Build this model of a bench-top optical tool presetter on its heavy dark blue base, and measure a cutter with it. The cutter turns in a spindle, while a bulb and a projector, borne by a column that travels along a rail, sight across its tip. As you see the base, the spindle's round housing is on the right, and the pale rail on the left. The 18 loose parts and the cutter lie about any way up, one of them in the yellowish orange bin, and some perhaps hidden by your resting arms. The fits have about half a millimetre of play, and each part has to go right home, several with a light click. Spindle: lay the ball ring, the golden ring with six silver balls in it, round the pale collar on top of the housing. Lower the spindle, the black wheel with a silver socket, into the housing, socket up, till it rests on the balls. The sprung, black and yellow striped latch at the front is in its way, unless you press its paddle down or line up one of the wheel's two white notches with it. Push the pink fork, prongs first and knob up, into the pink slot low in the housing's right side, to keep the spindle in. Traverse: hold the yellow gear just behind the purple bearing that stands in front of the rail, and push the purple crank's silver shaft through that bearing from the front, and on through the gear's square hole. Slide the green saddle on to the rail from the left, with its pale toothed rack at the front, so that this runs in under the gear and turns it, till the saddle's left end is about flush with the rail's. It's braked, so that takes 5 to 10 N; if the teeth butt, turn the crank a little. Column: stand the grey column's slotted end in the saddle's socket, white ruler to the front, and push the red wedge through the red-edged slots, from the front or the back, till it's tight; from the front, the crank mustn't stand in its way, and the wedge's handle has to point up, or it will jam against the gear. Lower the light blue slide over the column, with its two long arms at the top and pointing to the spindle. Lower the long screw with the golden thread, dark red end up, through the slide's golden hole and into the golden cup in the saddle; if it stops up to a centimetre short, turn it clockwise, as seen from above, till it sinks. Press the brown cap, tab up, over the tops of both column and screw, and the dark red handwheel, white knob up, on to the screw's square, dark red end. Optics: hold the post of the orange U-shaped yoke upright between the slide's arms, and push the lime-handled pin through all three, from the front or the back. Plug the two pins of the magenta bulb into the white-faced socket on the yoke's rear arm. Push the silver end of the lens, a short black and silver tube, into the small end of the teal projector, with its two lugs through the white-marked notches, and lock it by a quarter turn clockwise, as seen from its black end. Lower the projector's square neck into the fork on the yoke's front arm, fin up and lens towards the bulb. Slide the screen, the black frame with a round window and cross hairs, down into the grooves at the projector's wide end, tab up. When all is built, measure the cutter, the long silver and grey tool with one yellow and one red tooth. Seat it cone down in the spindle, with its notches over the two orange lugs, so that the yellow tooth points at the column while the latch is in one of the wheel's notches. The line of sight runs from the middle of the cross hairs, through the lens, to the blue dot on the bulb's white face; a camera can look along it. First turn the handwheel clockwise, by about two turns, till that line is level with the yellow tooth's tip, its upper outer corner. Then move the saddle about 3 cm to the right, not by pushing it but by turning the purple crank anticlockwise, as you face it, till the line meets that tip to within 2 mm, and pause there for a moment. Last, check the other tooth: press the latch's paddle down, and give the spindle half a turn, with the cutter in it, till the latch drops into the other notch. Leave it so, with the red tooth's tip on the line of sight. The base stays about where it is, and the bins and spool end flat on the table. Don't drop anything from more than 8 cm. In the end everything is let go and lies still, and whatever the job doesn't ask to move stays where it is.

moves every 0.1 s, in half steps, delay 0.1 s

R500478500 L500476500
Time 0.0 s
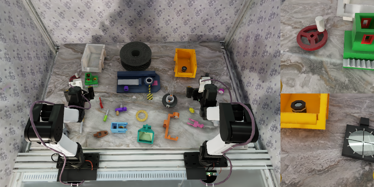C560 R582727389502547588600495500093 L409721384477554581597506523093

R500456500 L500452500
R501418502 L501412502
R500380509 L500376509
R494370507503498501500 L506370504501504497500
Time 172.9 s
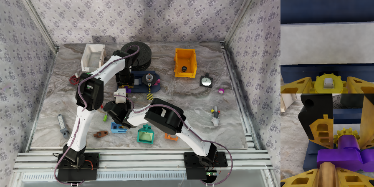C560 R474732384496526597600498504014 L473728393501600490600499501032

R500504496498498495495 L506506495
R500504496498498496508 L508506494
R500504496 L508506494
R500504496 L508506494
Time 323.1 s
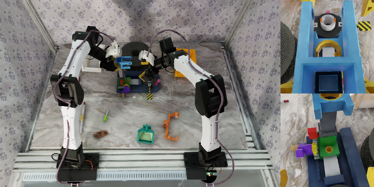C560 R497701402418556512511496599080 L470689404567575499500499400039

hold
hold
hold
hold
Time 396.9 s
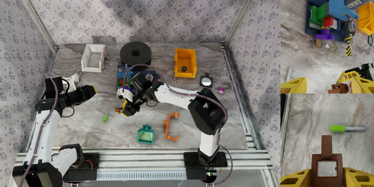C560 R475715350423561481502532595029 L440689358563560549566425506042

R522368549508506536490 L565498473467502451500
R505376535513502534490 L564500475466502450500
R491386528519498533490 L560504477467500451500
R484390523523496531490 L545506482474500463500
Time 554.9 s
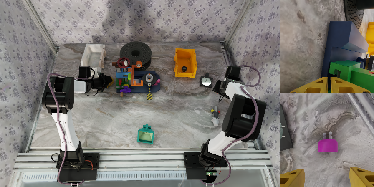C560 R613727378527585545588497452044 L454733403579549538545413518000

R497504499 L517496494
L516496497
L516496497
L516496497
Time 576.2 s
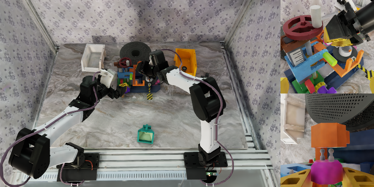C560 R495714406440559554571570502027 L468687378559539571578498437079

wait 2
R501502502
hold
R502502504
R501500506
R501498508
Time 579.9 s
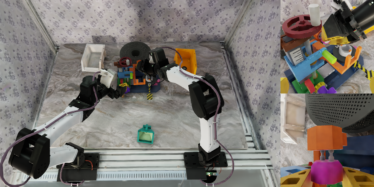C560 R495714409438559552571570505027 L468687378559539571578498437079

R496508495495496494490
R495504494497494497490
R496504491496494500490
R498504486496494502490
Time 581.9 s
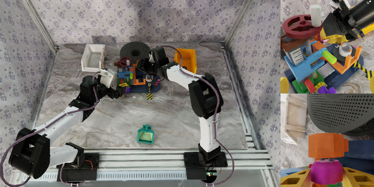C560 R495714410437559551571570506027 L468687378559539571578498437079

R499504494
R499504494
R498504495
R498504495
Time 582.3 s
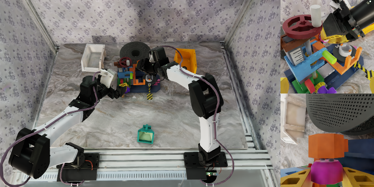C560 R495714410438559551571570506027 L468687378559539571578498437079

R498502496
R498502496
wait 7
R501500502502502499490
R501500508
R503500512502504499490
R502498514
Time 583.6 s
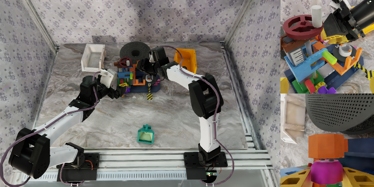C560 R495714410438560550571570505027 L468687378559539571578498437079

R504498518504504500490
R504498523506506499490
R506496519506504499490
R506496517504504500490
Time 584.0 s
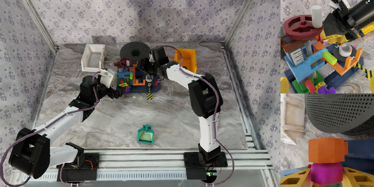C560 R495714411438560550572570505027 L468687378559539571578498437079

R505498515504504500490
R505500515504504500490
R502500514504504500490
R499500512506504499490
R500498513506504499490
R501494513506504499490
R504496514506504499490
R504496514506504499490
R504496514506504499490
R504496514506504499490
R504496514506504499490
R504496514504504500490
R504496514504504500490
R504496514504504500490
R503496512504504500490
R503496512504504500490
R503496512
R503496512
R505496511
R505496511
R504496509
R504496509
R504496509
R504496509
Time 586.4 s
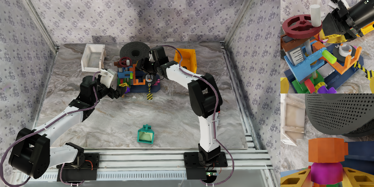C560 R495714411438560551571570505027 L468687378559539571578498437079

R504496509
R504496509
R504496509
R499500503502500499490
R496504495500500500490
R497504497500500500525
R497504497500500500525
R493504490496496500517
R480504472490488502500
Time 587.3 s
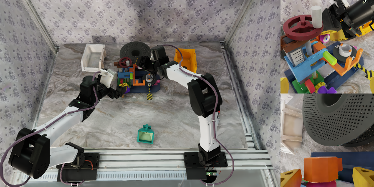C560 R498714416444559558573568502051 L468687378559539571578498437079

R472502462489482505500
R475508459488482503500
R484504461488484503500
R493500461488486503500
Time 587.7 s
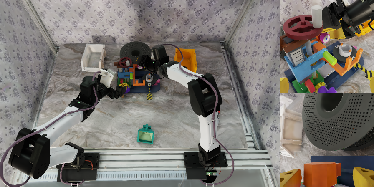C560 R498714416442559557573569503051 L468687378559539571578498437079

R501492460490488502500
R510484458492490501500
R520474453494492501500
R525462449496492502500
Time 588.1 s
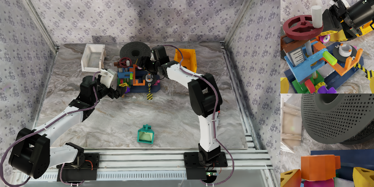C560 R498715413441560554573569502051 L468687378559539571578498437079

R520462458499492503500
R514470467499492503500
R510484474498492501500
R507492473496492500500
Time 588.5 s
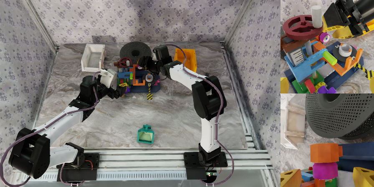C560 R499711411441559554572570503051 L468687378559539571578498437079

R507494473496492500500
R507492473496492500500
R505490478498494501500
R503488488
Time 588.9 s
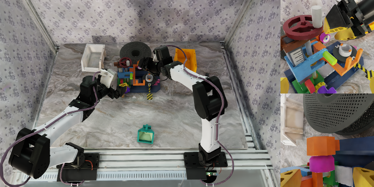C560 R500711409440561552572570502051 L468687378559539571578498437079

R499492494
hold
R500504500
R500504500
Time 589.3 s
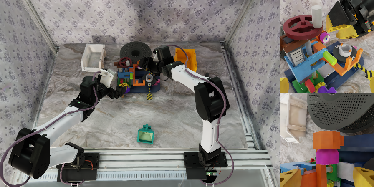C560 R500710408438560551571570504051 L468687378559539571578498437079

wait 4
R503488503499500498500 L510492482494496501492
R506472504 L518486468486492504492
R520462506500502491496 L532488444477486508487
R532448512504502489500 L534488430474480510491
R528446514507502490500 L515498445476478509500
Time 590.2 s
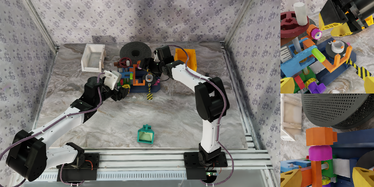C560 R503708407441564549574567502048 L477684370557546568578495438064

R550454517507504481500 L504520446471474513491
R568466519505506473500 L501530445467470515492
R570472519505506472500 L506524445472472515500
R583480519503506468494 L507520442473472512491
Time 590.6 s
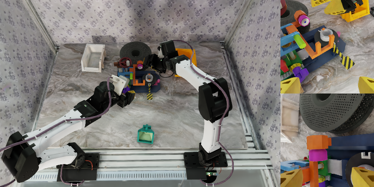C560 R511705409447568550579561501048 L482686361550557565582492443056

R587484517503506463494 L503526444472468515491
R582486515504504465500 L502534446473470517495
R586496516503506463500 L504540446469470519491
R591504516502506462500 L500544443470468520491
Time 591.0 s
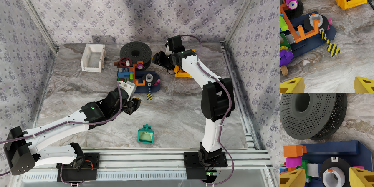C560 R524705411458575551587549500043 L487688352542567561587490452043

R587504517502506462500 L501540445472470520495
R590508518502506462495 L499542441473472519491
R589518521502504462495 L496542443474470521492
R588526519500504462500 L498540442474472521500
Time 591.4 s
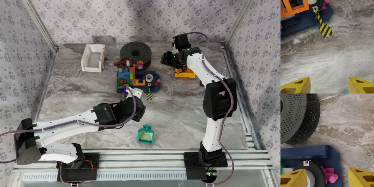C560 R538706412472580552594534498039 L493693343532578554592489461031

R589536521500506461500 L499540439475472522500
R590546523498506461500 L496544438473472523500
R587556522496506462500 L494544439475472522500
R585570518493506461500 L492546440476474524500
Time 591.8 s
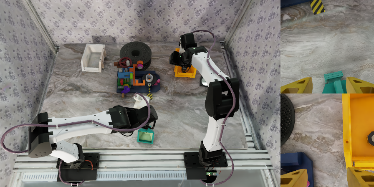C560 R551707415485582555598520497039 L499697333523586546595489471031

R577578515492506464500 L489544441476476524500
R566578514492504468500 L489540446478480523500
R552568518495504474500 L482540455480484520500
R540558521500504480500 L477542464484486518500
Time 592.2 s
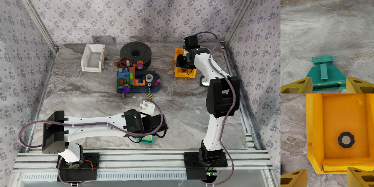C560 R562715415497586552600506495039 L503703326515591538598491481031

R531550519501504484500 L474538472489490518500
R524548518500504487500 L475528479492494517500
R520546520501504488500 L475518483494496516500
R520548520499504489500 L474512487496498515500
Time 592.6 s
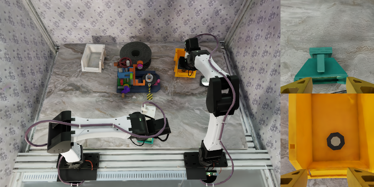C560 R564717415500585552600503495039 L503706324513592536598492485031

R518544516499504492500 L474512490496498515500
R516544515499504492500 L474512490498500514500
R513546514499504492500 L474512490498500514500
R510550513499504492500 L475510489498500514500
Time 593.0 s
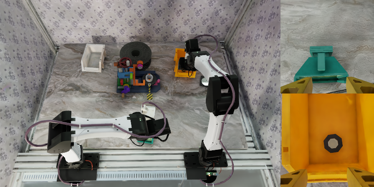C560 R565719416501585552600502495039 L503706324512593535599493485031

R510546513499504494500 L479510492499500512500
R510540513499504494500 L485506496500500509500
R510532513499504494500 L491502500
R510530513499504494500 L496500502
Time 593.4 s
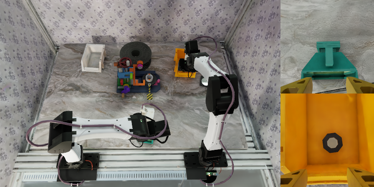C560 R565721416501585552600502495039 L500707323508594534599497485031

R510532513499504494500
R510532513499504494500
R509528509498504495500
R507516506
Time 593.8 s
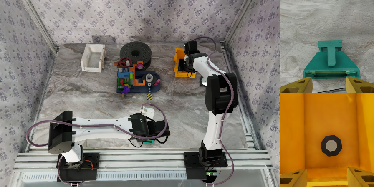C560 R566725417503586551600500495039 L500707323507594534599498485031

R503502503
R502494504
R500494504
R499494503
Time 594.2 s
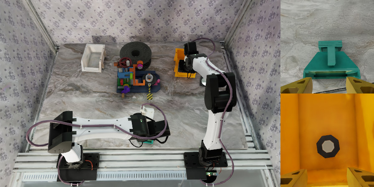C560 R566726417505586551600498494039 L500707323507594534599498485031

R499496503
R499496503
R499494503
R499496503
R499496503
R499496503
R499504507503498501500 L505516511
R501510511 L506530519
R500512513503496501500 L507532521500498500500
R501518513 L505538522
R499516512500494500500 L499540522
